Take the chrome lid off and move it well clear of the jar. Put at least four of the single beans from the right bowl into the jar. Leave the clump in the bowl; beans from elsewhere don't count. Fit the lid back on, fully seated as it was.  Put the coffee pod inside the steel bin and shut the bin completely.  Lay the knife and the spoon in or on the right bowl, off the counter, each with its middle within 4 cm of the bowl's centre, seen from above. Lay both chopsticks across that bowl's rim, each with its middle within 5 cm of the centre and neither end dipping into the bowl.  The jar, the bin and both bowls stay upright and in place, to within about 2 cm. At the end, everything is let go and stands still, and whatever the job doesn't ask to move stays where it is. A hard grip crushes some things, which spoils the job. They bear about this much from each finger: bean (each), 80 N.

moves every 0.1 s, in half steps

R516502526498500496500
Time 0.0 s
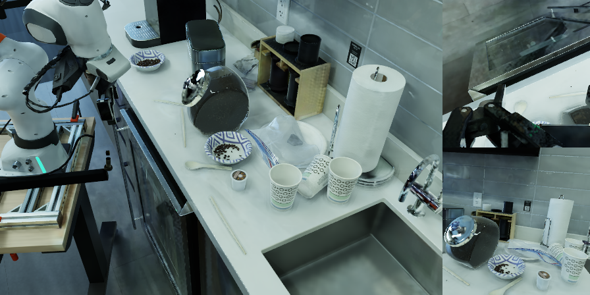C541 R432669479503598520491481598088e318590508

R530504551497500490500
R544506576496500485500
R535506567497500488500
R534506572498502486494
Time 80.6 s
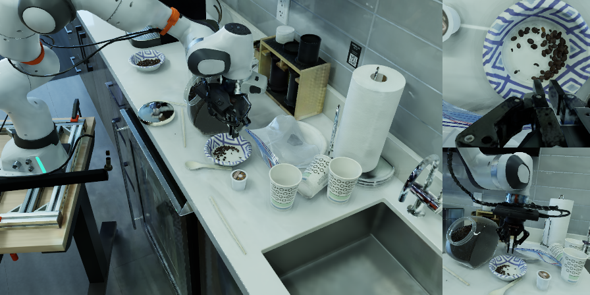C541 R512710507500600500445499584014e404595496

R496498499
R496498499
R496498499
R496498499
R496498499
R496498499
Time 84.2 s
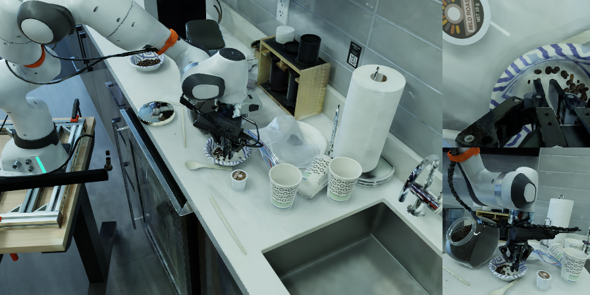C541 R508723497499600499414499551014e406598490

R510508503
R509504501
R508498503
R506496502
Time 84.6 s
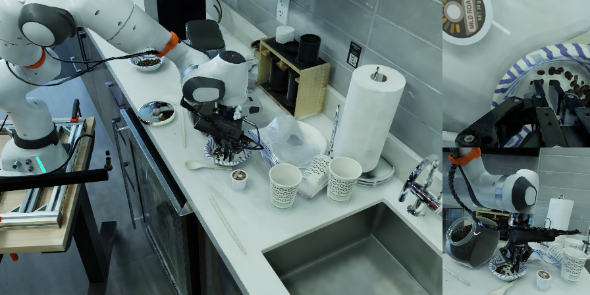C541 R509725497500600500414500550014e407599489

R504496501
R502496501
hold
hold
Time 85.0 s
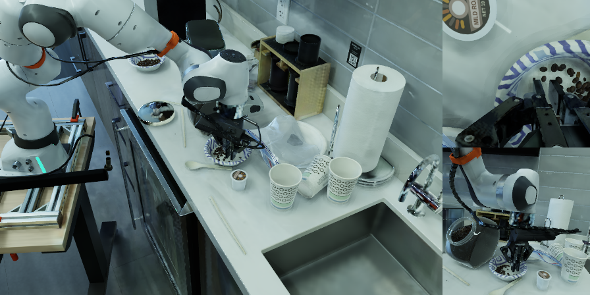C541 R510724497500600500414500550014e407599489

hold
R496500499
R496500499
hold
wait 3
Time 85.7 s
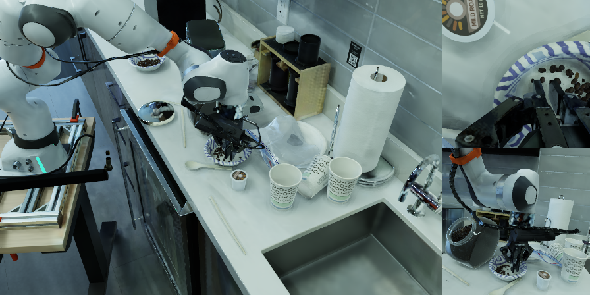C541 R509724497500600500414499550014e407599489

hold
R500506500
R500514500
R500514500
R500518500
R501520498
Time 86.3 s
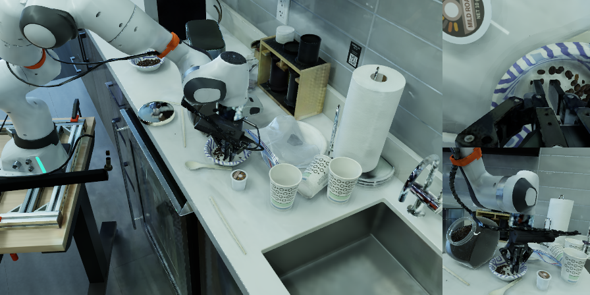C541 R509725497499600500414499551014e407599488

R503518500
R504516498
R507516498
R507514498
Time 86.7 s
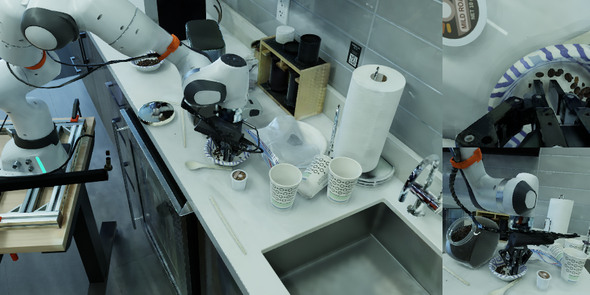C541 R508727497498600501414498551014e408600488

R508514496
R510512497
R510510497
R511508498
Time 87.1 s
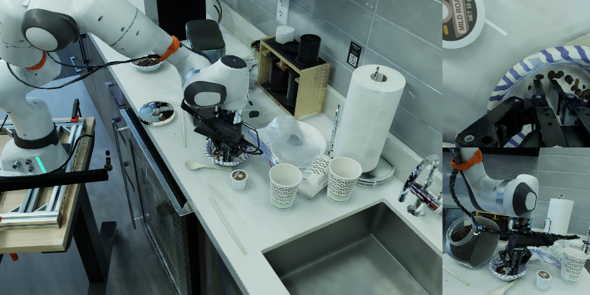C541 R508728497497600501414497551014e408601488

R511506498
R511506498499500494486
R510504497499500494486
R506506499498500496489
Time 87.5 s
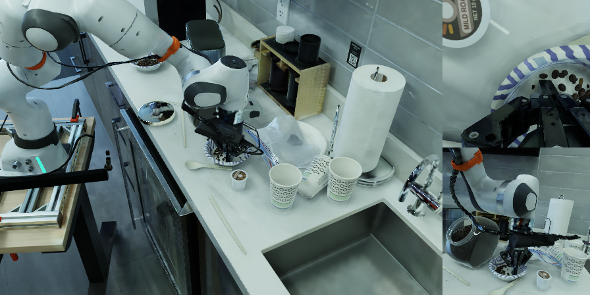C541 R509728497499600501414499551003e408601487

R502504501
R497506500
R497506500
R494506501
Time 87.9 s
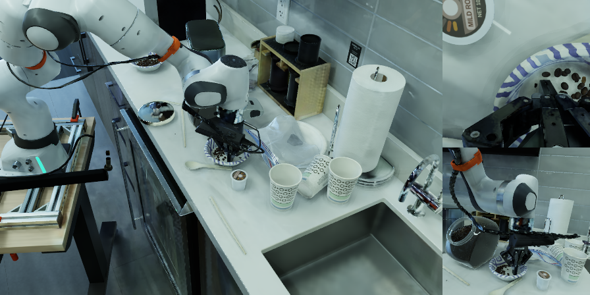C541 R510728497500600500414500551000e409601488

R494506501
R494506501
R494506501
R494496501
R494486501
R493480502500486500500
R492472504500472500500
R492474504500472500514
R492474504500480500511
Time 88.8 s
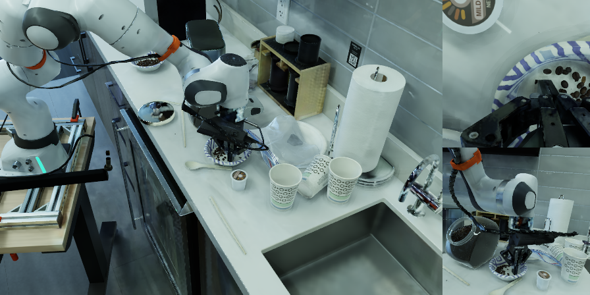C541 R510727497500600500410501544008e408600488

R490478500502488501508
R488482499500492503500
R487484498500492503500
R487484498500494503500
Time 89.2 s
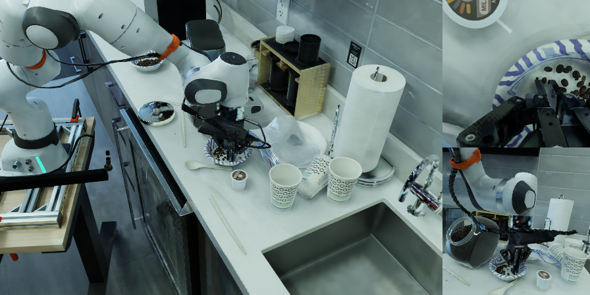C541 R511726498501600500409501541011e408600489

R487484498
R488488499
R489492502
R490498503
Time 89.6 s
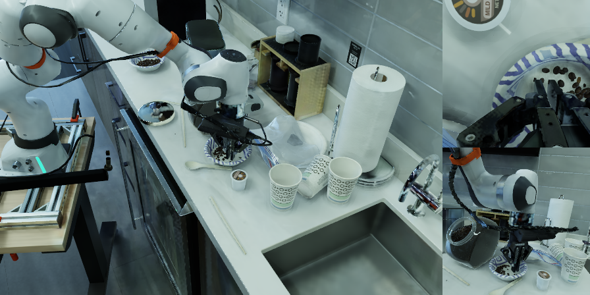C541 R510724497500600499408500539011e407599489

R492502504
R495504504
R498502503
hold
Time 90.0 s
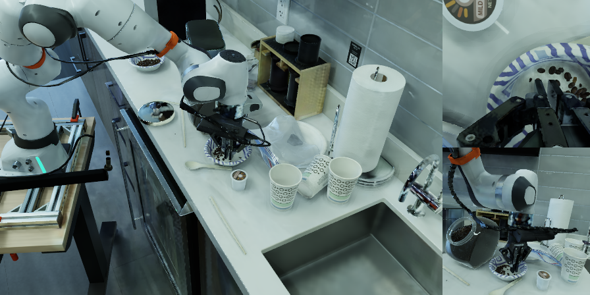C541 R509725497499600500408499540011e407599489

hold
hold
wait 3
R503502500501484498500
R504502501501470498500
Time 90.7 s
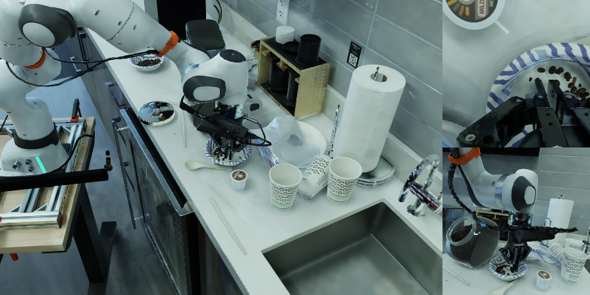C541 R509724497499600500407499536011e407599489

R504502501501460498500
R506502502501454498500
R507504500500452500500
R507506500498450499500
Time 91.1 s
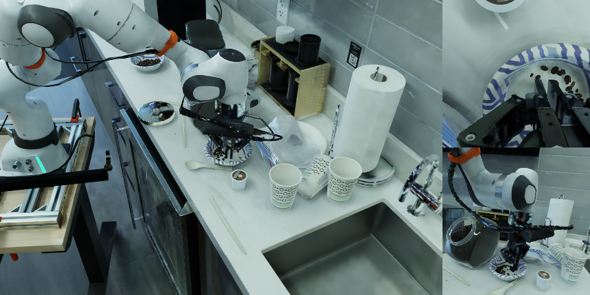C541 R509724498500600501401500515011e406599488

R507508498498464499500
R505510496497478500500
R506510495497490500500
R506510495497494500500
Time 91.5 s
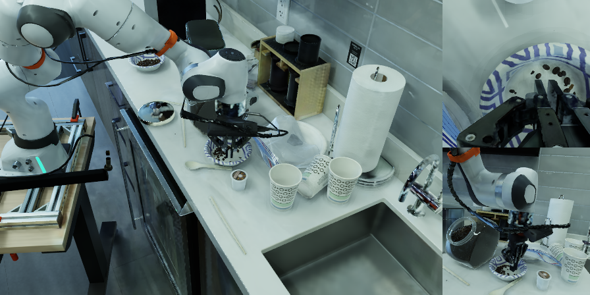C541 R509723498500600501400500504011e406599488

R506510495
R506510495
R507510498
R506508499
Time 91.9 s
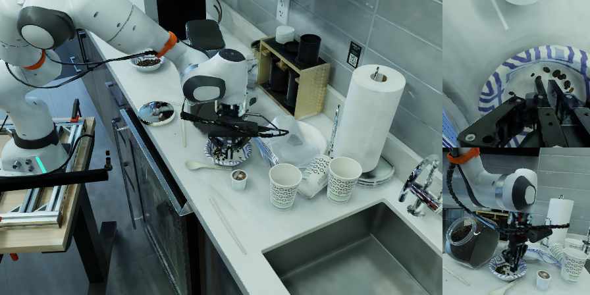C541 R509724498500600500400500502011e406599487

R507504500
R510500500
R508498499
R506498499
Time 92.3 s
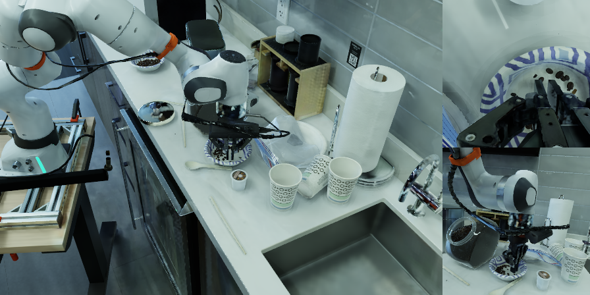C541 R510725497500600500400500501011e407600487

hold
hold
hold
hold
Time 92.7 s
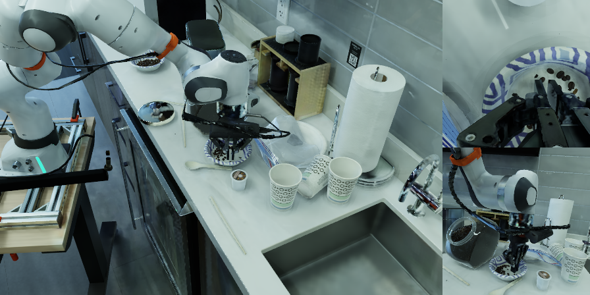C541 R510725497500600500400500502011e407600486

R499506502
R500512503
R500514503
R500516503
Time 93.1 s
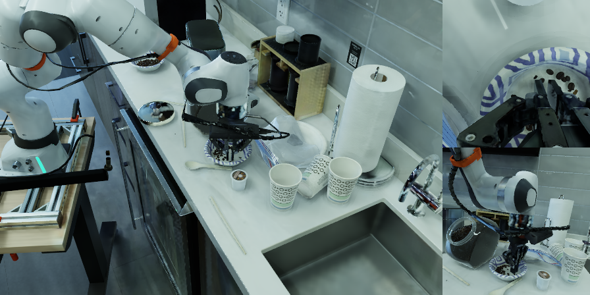C541 R510726497499600500400499503011e408601486

R503516502
R503516502
R504514501
R507512500
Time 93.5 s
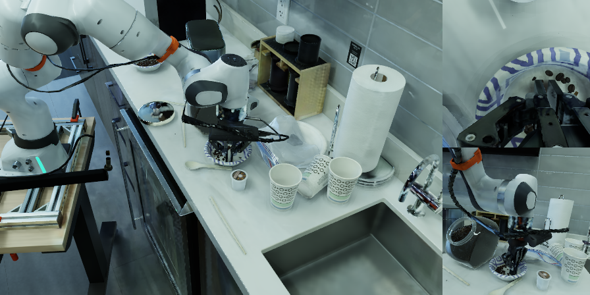C541 R509728498498600500400498502011e408601486

R507510500
R508508499
R507506500
R507506500
R506506499
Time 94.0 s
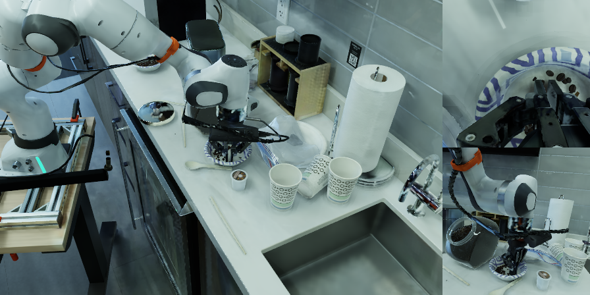C541 R509728498498600500400498502011e409602485

R507506498
R506504499
R503502500
hold
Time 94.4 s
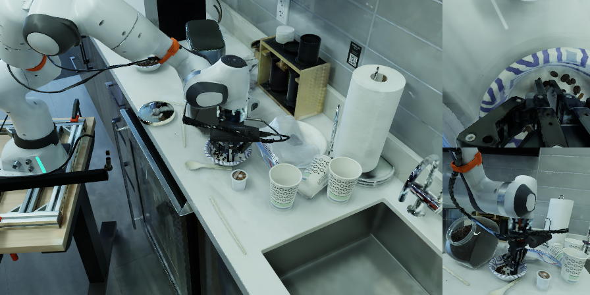C541 R510729498500600500400500502011e409602486

hold
hold
hold
R496502499500500500489
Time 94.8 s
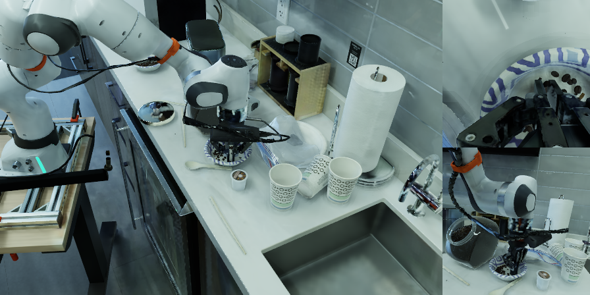C541 R510729498500600500400500502010e409602486

R496502499500500500489
R496502499500500500492
R496502499
R496502499
R496502499
R496502499
R496502499
R496502499
R496502499
R496502499
R496502499
R496502499
R496502499
R496502499
R496502499
R496502499
R496502499
R490454503
R486408505
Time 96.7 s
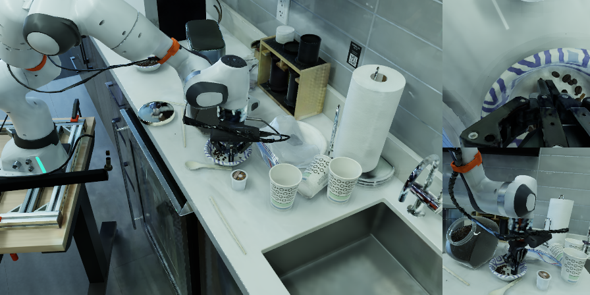C541 R511728498501600500400501503005e408601487

R458380524506514495496
R425362542510528490496
R385368552512536487496
R393410536504528491496
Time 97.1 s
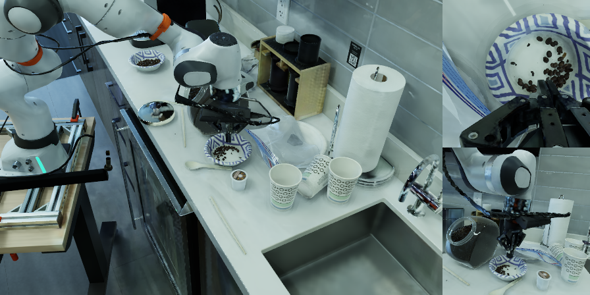C541 R507711505507599507402506517005e397591494

R376426534503530490496
R372430540505536486496
R364424552509542484496
R363420546504546481496
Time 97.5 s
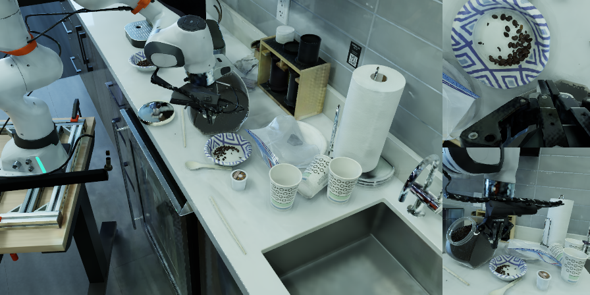C541 R495702513513598514406508534005e382582509

R367418544500548480496
R378426545501548478496
R391434544504548478496
R417458529502534484496
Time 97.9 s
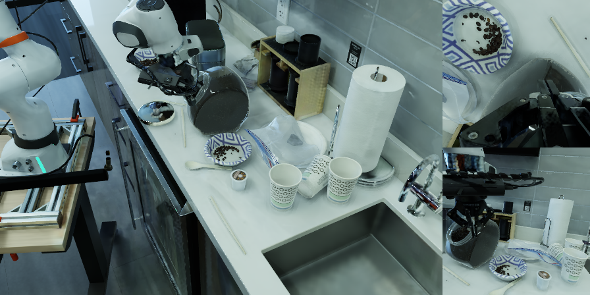C541 R479690522528595513420515558005e355582534

R432468539504534488496
R441476554507534490496
R452480559509532491496
R474498570510536490496
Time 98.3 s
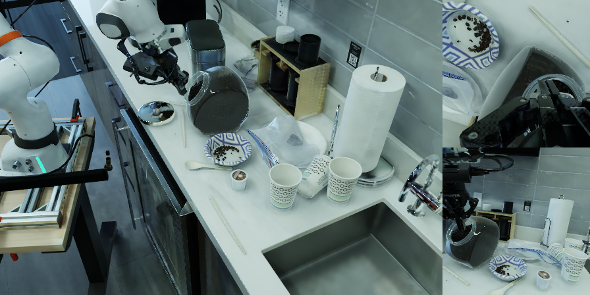C541 R473685529535593511432517571005e341586542

R494514577512542487496
R515538575510538490496
R522552565506528495496
R527556552506518499496
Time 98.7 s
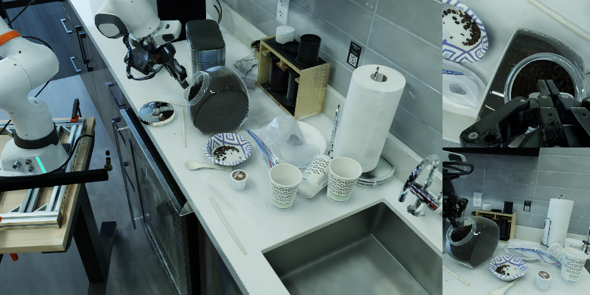C541 R475686539543590508446519582005e337589545

R530556537506510502496
R533550526508506503496
R533544526508502503496
R530536527506500505496
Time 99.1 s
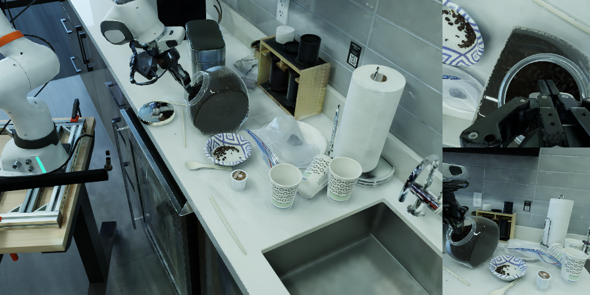C541 R478693542545589506450519584005e345586544

R527532527506500505496
R523528526505498504496
R520526524
R518524523
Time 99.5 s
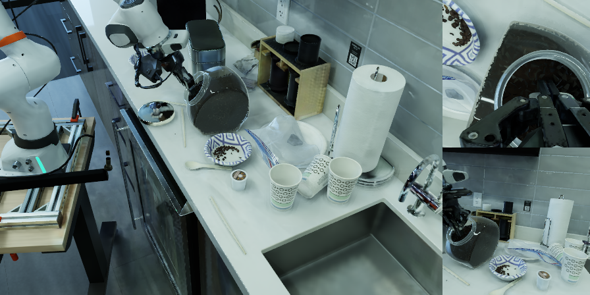C541 R481696543545589507450518585005e351585543

R518524523
R513520519
R510516517
R507512515
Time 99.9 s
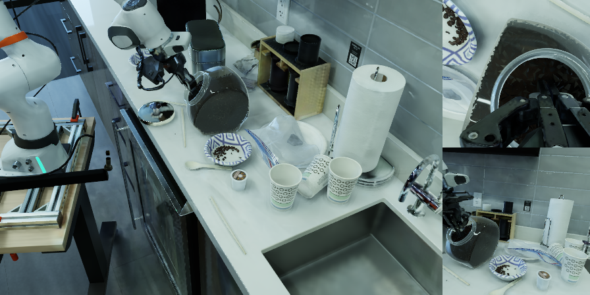C541 R482697545545589507450518585005e354584542

R505510514
R505510514
R505508511
R502506507
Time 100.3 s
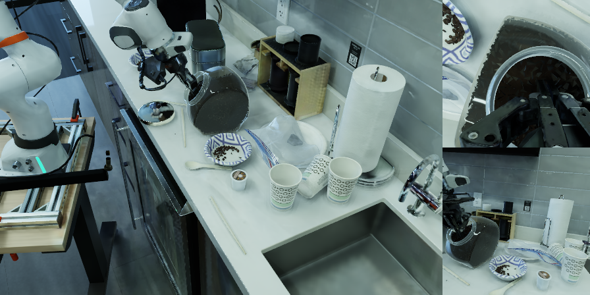C541 R483698546544590508449517585005e355584542

R500502503
hold
hold
hold
hold
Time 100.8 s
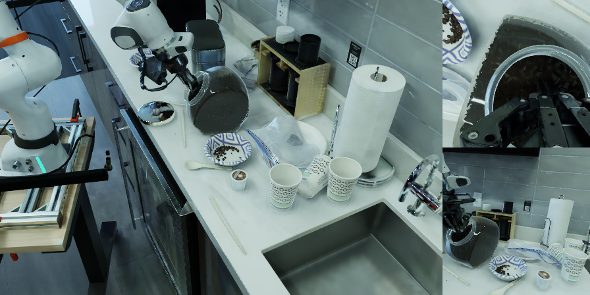C541 R483698546543590508449517585005e356584541

hold
hold
hold
hold
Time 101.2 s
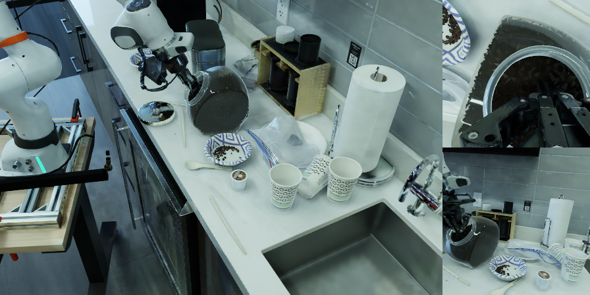C541 R483699546543590509449516584005e356584541

R500498497500500500514
R500498497500500500510
R475468480500500500509
R451438465
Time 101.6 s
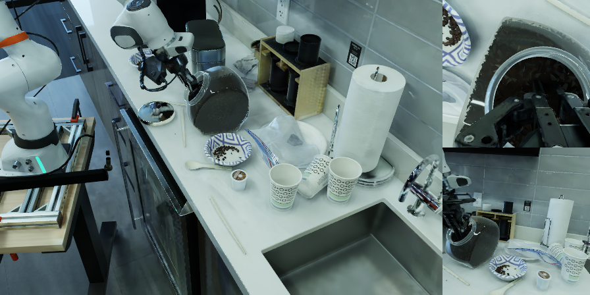C541 R482698546542590509449515585014e355584542

R444418434498500503500
R439412414493498507500
R454430400490496510500
R469452396489496515500
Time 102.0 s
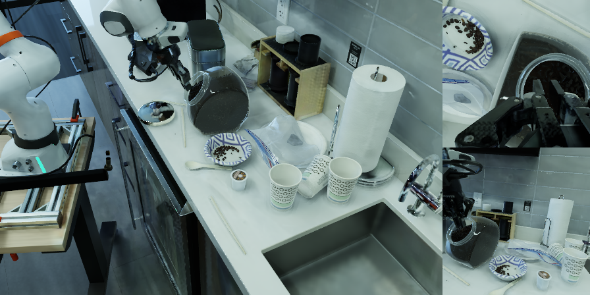C541 R476684534537592508449513585014e342588546

R483474404493494517500
R510498411496494519500
R536512420498494520500
R551522430500492520500
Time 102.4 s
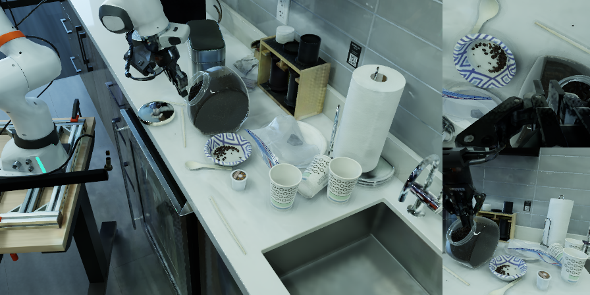C541 R475682519529596502449514585014e345587545

R568538448503492520500
R581552463505492521500
R586558476505492521500
R593564488506494519500
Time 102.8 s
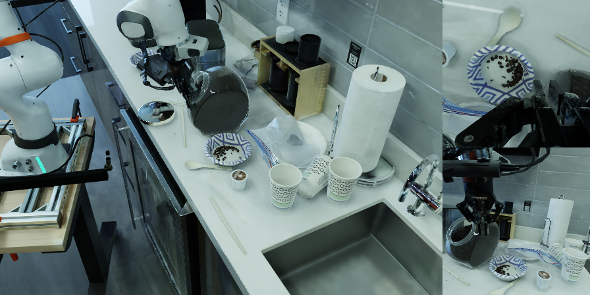C541 R482687510518598499445511583014e361583536

R598566497507494517500
R599564503509496514500
R605564509512496511500
R605564515516498509500
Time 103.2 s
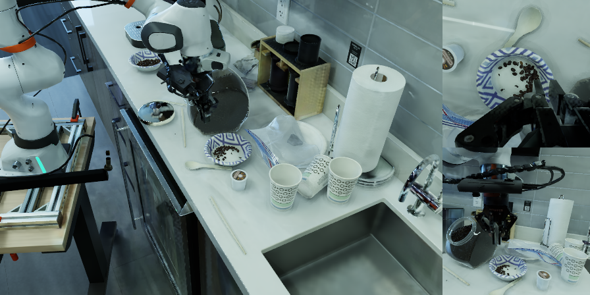C541 R492695505508599493443510581014e378582516

R601564521517498507500
R579554528520500507500
R566552531517500507500
R555544533512498507500
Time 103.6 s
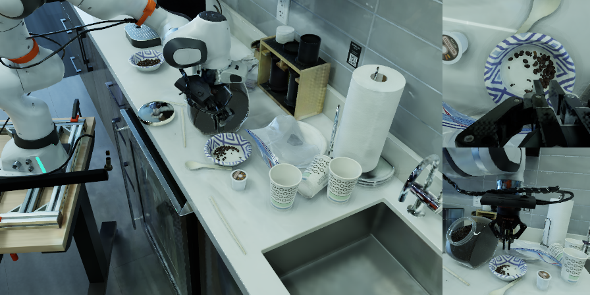C541 R502702503505600497443505582014e390587496

R551538532508498506500
R544534532508498506500
R538530530506498505500
R533528526506498505500
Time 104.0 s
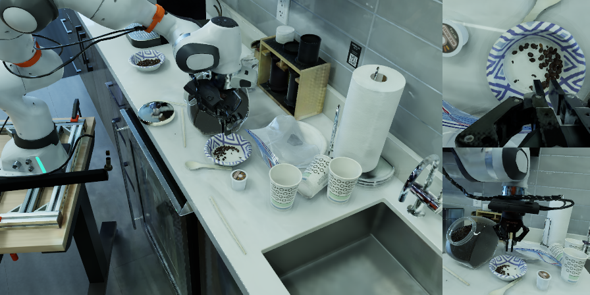C541 R507705504502600498443503582014e396592491

R530528527505498504500
R528526526505496504500
R527528527505496504500
R524526528506498502500
